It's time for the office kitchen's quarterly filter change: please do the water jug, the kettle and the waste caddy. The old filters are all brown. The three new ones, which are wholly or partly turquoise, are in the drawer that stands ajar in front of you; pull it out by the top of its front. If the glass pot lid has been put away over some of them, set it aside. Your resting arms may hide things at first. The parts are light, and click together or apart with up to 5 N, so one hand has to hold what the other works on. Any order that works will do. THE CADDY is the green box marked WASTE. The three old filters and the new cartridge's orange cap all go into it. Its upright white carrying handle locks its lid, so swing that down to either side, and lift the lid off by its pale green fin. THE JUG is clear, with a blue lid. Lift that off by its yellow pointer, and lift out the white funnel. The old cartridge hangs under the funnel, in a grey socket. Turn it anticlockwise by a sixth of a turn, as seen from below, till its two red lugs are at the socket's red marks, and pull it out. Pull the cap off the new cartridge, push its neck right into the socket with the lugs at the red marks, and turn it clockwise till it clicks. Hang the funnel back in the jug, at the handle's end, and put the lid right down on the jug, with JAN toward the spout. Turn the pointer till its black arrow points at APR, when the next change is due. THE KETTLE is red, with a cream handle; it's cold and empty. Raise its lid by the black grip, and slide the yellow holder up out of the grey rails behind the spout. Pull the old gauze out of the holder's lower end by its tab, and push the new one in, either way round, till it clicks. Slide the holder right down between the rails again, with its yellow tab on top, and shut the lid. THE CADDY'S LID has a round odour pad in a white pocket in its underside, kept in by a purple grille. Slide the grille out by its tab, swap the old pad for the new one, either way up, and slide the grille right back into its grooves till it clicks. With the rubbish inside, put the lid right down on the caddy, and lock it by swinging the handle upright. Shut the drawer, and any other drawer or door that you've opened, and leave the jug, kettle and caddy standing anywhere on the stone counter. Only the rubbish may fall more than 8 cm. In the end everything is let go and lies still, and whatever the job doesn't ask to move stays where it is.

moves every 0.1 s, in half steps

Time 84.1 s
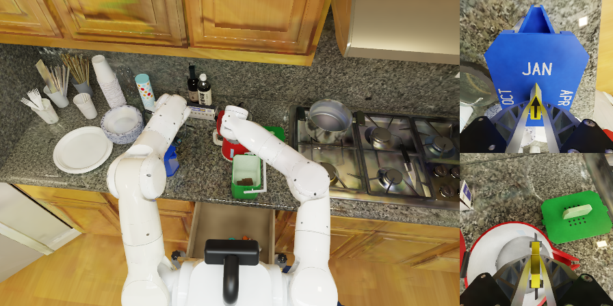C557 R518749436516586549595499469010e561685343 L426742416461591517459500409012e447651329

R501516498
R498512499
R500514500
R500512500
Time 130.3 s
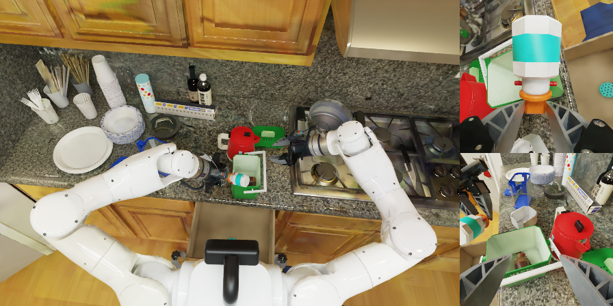C557 R542723397424560526533502594058e617682301 L502739380555579528479545413023e399665311

L515500557500488487490
L524502551502488488490
L526500552503488486490
L527502542503488486490
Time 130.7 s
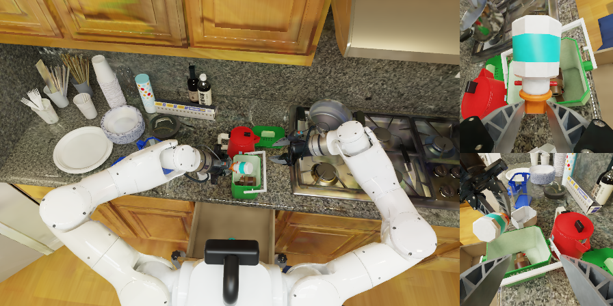C557 R542723397424560526533502594058e617682301 L507738390560572534491548413023e402667316

L529504536504490489490
L531506533505490491490
L531506533505490491490
L529506526503490491490
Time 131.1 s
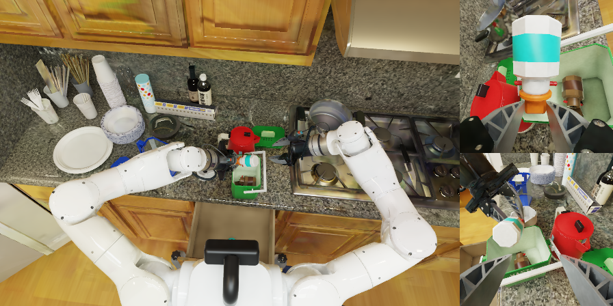C557 R542723397424560526533502594058e617682301 L513739397562566542502552415023e404669321

L527504525503492491490
L525504520503494492490
L525504520504494495490
L522504516504494495490
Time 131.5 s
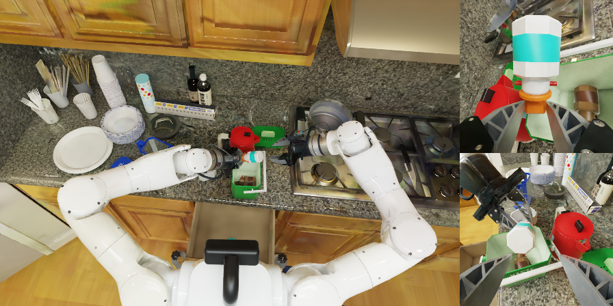C557 R542723397424560526533502594058e617682301 L518740402563562547509554416023e407671324

L519504513502494494490
L515504512501496496490
L508502507
L508500507501498498490
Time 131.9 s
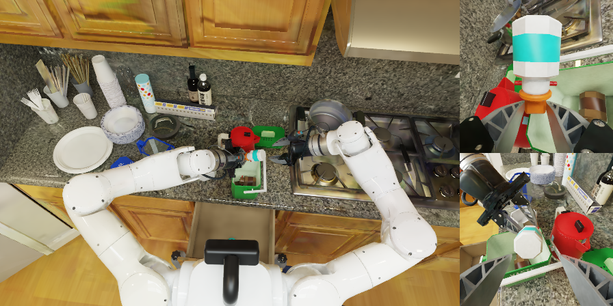C557 R542723397424560526533502594058e617682301 L520741403563560549512555417023e408672326

L509498510503496497490
L511500510503496497490
L512502509501496496490
L509502505
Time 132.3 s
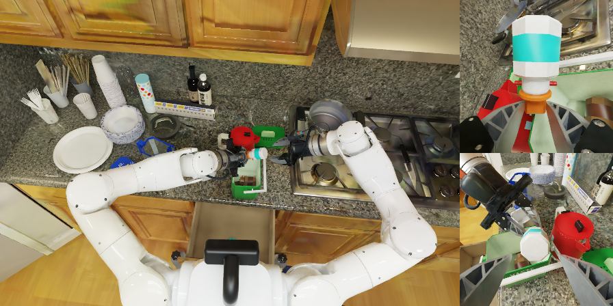C557 R542723397424560526533502594058e617682301 L522741405563558552516556418023e410673328

L503500503
hold
L501496503
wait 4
R486516503501500503500
R473528509502500505500
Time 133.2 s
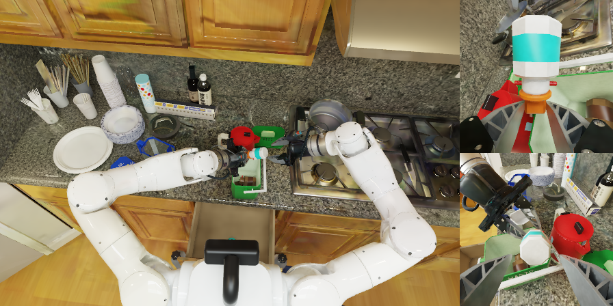C557 R540725398424559527533501594058e617683302 L522741405563558552516556418023e410673328

R480528503
R482522504
R481518506
R480518503
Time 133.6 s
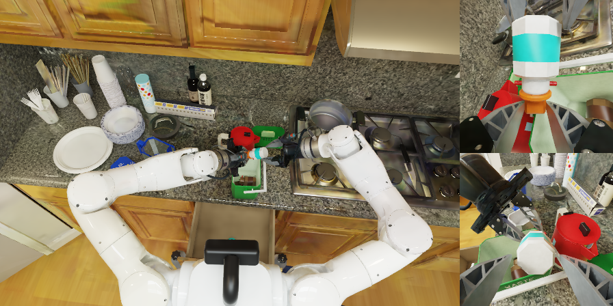C557 R535729399423558526533501594058e616684304 L522741405563558552516556419023e410673328

R489510502
R490508503
R490508505
R489510502
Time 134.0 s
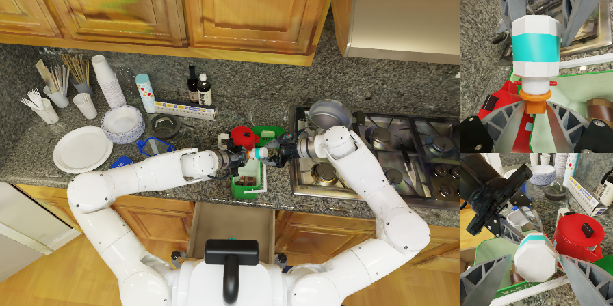C557 R533731400423558526533501594058e615684305 L522741405563558552516556419023e410673328

R489510502
R489510502
R490508503
R495504502
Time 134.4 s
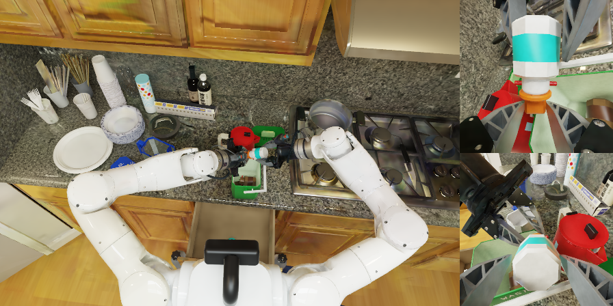C557 R531732401423558526533501594058e615684306 L522741405563558552516556419023e410673328

hold
hold
hold
R502500501500502500460
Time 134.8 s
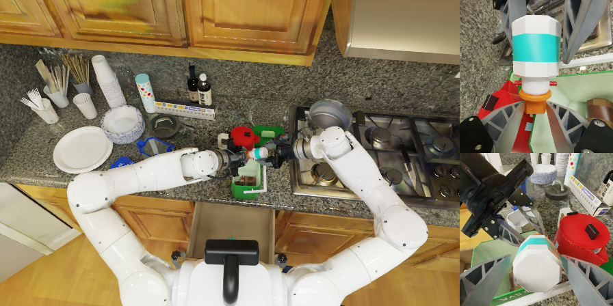C557 R531732401423558526533501594052e615684306 L522741405563558552516556419023e410673328

R502500501500502500460
R501500498500500500460
R501500498500500500460
R501500498500500500460
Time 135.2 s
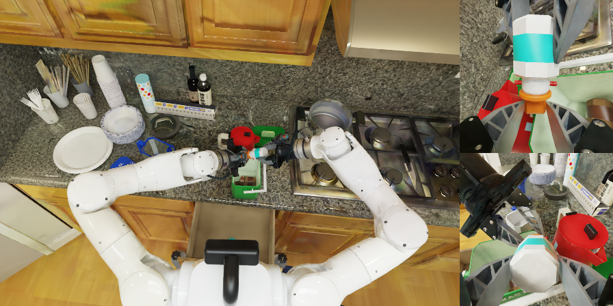C557 R531732401423558527534501594044e615684306 L522741405563558552516556418023e410673328

R501500498500500500460
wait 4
L490508503
L483512506
L483512506
L480514508
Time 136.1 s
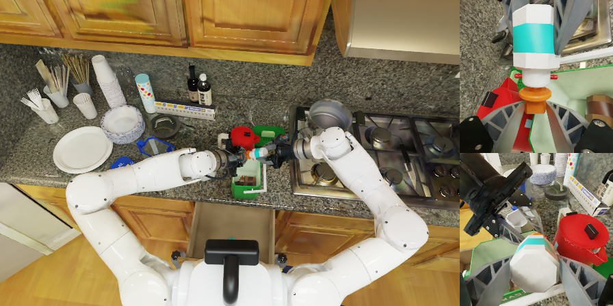C557 R531732401423558527534501594044e615684306 L521742406563558552516556419023e409673328

L485512507
L486514503
L487514501
L487514501
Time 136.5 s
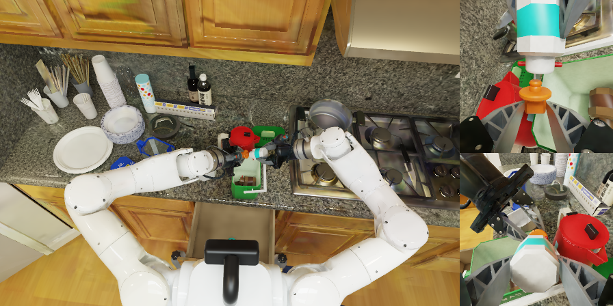C557 R531732401423558527533501594044e615684306 L518743407563557552516556419023e408674327

L489514502
L492512499
L496508499
L499506497
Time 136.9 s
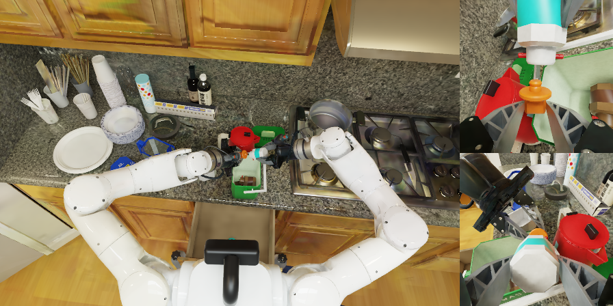C557 R531732401423558527533501594044e615684306 L517745408563557552516556419023e407675327

L499504497
L500504496
L499504497
L501504498
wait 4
R520482516 L502494490495504507490
R540464532 L504490482490508516490
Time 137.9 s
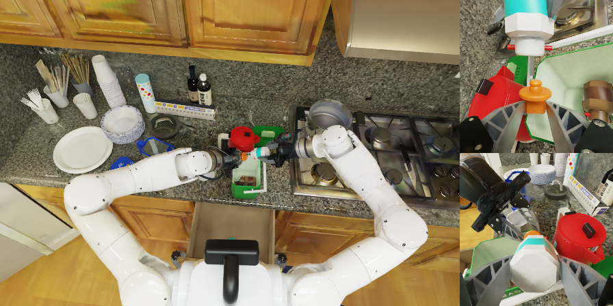C557 R534731402423558526533502594044e614683307 L516746405562562549512553416023e408673327

R544456542 L507478486490508516490
R542456541 L509474486491508514490
R545456540 L506476485490508516490
R545456540 L506478485492508516490
